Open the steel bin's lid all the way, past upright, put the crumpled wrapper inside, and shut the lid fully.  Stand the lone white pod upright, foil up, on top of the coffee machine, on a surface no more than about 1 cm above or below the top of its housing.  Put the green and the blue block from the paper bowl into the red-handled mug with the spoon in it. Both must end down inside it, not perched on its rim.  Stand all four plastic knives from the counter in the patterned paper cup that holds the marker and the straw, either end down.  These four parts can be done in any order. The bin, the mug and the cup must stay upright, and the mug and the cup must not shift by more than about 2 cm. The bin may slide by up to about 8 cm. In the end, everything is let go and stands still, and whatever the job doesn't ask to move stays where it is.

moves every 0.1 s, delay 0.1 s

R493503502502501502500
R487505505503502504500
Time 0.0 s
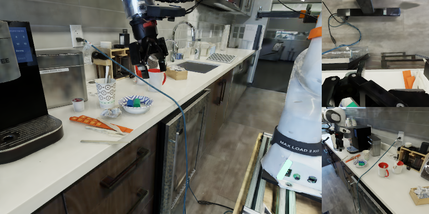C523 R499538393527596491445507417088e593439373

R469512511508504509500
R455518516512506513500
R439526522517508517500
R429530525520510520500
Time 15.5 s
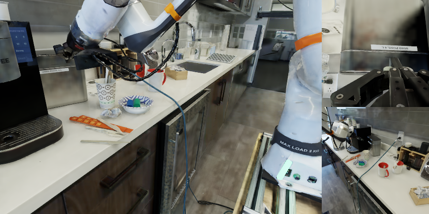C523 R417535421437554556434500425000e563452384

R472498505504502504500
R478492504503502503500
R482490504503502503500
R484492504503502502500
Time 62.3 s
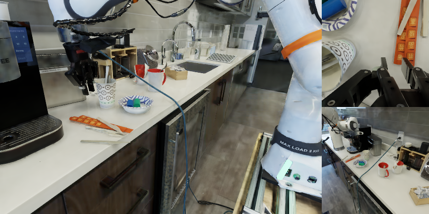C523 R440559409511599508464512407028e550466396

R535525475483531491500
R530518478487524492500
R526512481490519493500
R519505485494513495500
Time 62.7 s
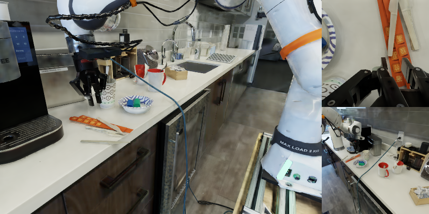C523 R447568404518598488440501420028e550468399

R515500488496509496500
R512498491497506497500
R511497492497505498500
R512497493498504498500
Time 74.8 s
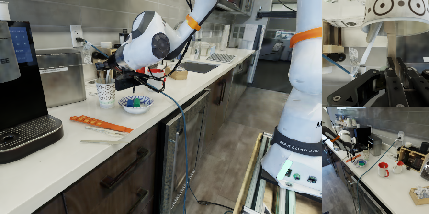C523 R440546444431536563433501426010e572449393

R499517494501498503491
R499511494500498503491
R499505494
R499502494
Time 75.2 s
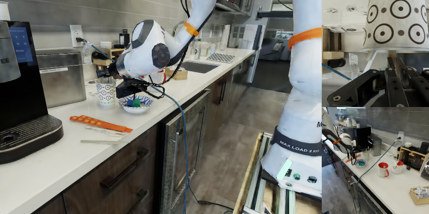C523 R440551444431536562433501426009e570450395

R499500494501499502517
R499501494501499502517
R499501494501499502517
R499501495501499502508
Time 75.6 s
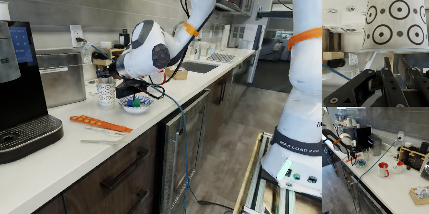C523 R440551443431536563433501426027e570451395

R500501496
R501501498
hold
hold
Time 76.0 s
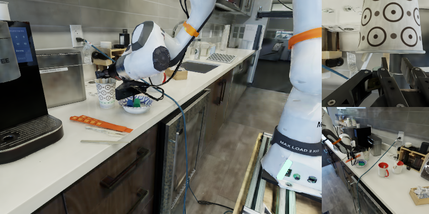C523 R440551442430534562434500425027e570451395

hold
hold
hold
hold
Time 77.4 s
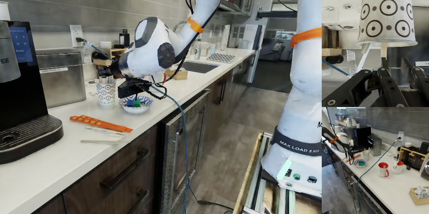C523 R444546436429537560435499424027e575447389

R517485452488494477500
R508497455487493474500
R501504466489493479500
R497511471489492480500
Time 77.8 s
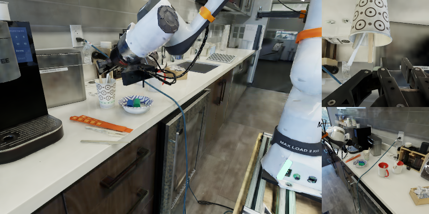C523 R448542424437556554437503422027e581443383

R495512477491492484500
R493515475489492482500
R493515477490492484500
R491519472488492480500
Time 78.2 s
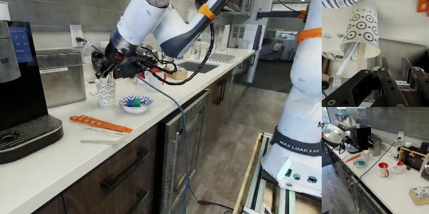C523 R448545418446571545441507419027e581443382

R491517476490492484500
R489522472488492479494
R487526469485491475494
R485531465482490470500
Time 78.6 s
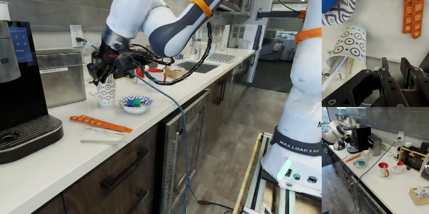C523 R448551410461586533448509415021e577445384

R482534463480489469500
R480537464478488468500
R478539464476489468500
R477538466476490470500
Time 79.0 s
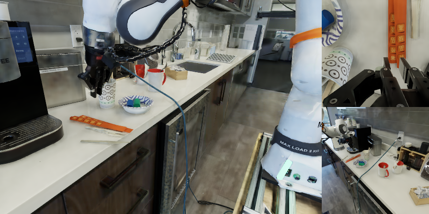C523 R448560400489598517458511410021e566452391

R477537467476491472500
R479529472479492479500
R481521477482494484500
R484511485487496491500
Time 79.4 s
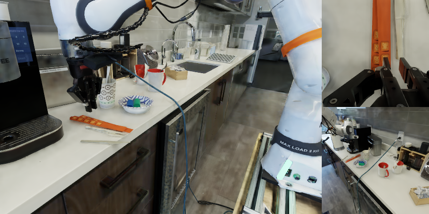C523 R445570393512599503466507406021e553464398

R488502489490497495500
R491497492492498497500
R494494493493498498500
R495494493493499499500
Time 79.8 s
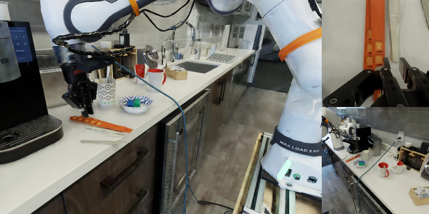C523 R443572392516599500467505406021e548470399

R495495492493499499500
R496497494495499499500
R497499496496499499500
R498501498
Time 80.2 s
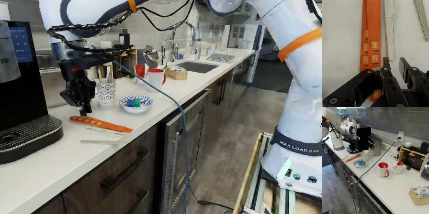C523 R442570391517598495468501405021e547471400

hold
hold
hold
R501498501
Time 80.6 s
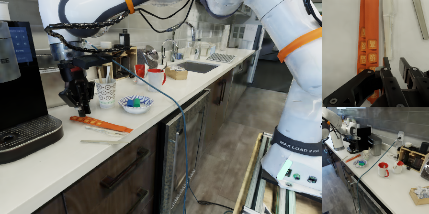C523 R441571390517598493468499405021e546472400

R501498501
R501498501
R502499501
R502499501
R502499501
R504501501
R505504500
R510511499500500497500
R515517498500499496500
R518523497499499495500
R519526496498499494500
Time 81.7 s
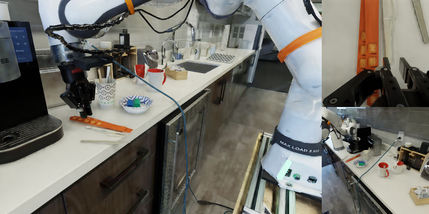C523 R444573389520598493469500405021e546473400

R516524498499499495500
R512519499499500496500
R507514500
R505510501
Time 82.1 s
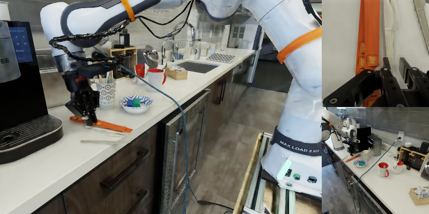C523 R447578388525597492469500405021e545474401

R503511502
R503513502
R502515502
R501517502
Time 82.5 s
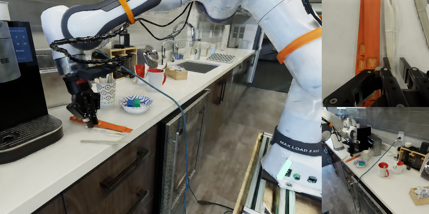C523 R448580388525596491469500405021e545475401

R500515502
R499514502
R498511502
R497509502
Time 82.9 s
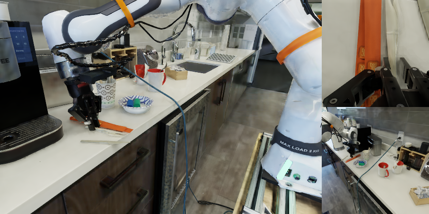C523 R449582388527596491469499405021e544476402

R497508502
R497507502501499503500
R497507502501499502479
R498505502502499502479
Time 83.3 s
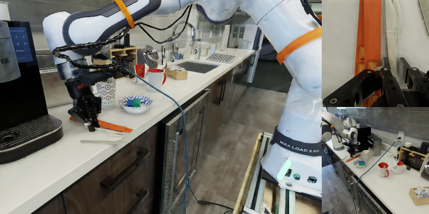C523 R449583388526596491469499405019e544476402

R498505502501499502483
R499505502501499501490
R499505502501499501490
R499505502501499501490
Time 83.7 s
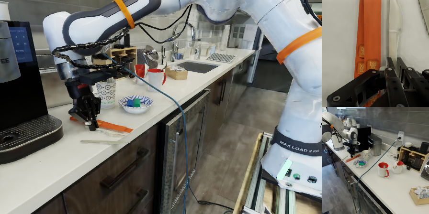C523 R448583388526596491469499405010e544476402

R500505502
R500505502
R500505502
R500505502
R500505502
R500505502
R500505502
R500505502
R500505502
R500505502
R500505502
R500505502
R500505502
R500505502
R500505502
R500505502
R500505502
R500501502
R500496502
R500485502
R500474502
R500457505503501502490
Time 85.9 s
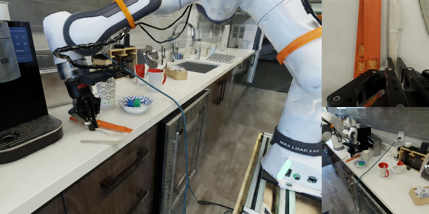C523 R448583388525596491470499405010e545475401

R501442508504502504490
R501429515506503510490
R504423520508505514490
R507421527511507519490
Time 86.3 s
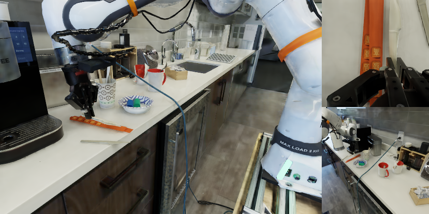C523 R444568393515599497469501405010e551467399

R511422532514509523490
R514424533515511525490
R517426533516512526490
R518427533516512527490
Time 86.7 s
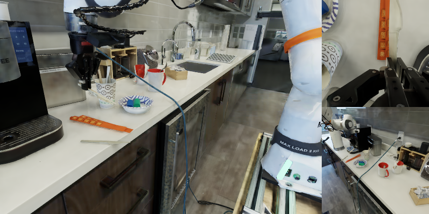C523 R440549403491599508463504407010e563455395

R518428533516513527490
R517431536516513527490
R516432539517513527490
R513438545517513528490
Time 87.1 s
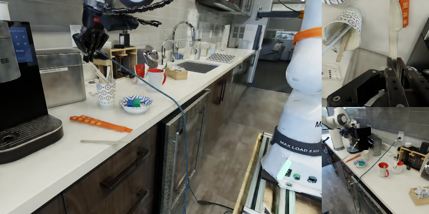C523 R440527414463589525454506412010e579444383

R511444549517513528490
R509461551516512526490
R508479538511509519490
R504490534508508517490
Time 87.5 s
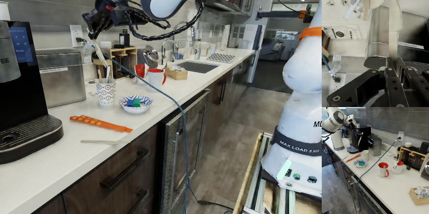C523 R441511430442567546443507418010e587441376

R501493527506507514490
R498497528506507515490
R495499523504506513490
R491502527504506515490
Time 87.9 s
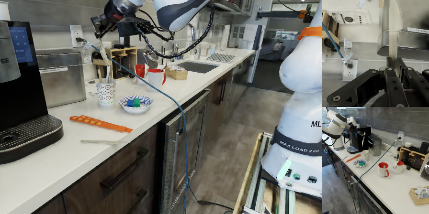C523 R443512437437557553439506421010e588441378

R488498524503505513490
R486498523503504513490
R485497522503505512490
R486493518503505510490
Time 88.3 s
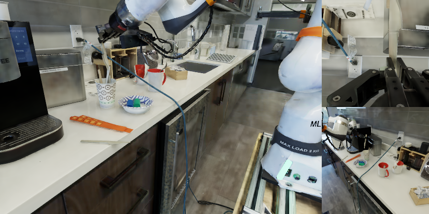C523 R444517442433548556437503422010e586441382

R486489514502505508490
R486485509501504507490
R486483507502503506490
R487483507502503506490
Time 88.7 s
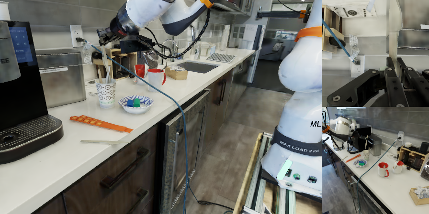C523 R444518444432547557436502423010e585442384

R488484507502503505490
R489487506501503504490
R493492505500502503490
R497498504
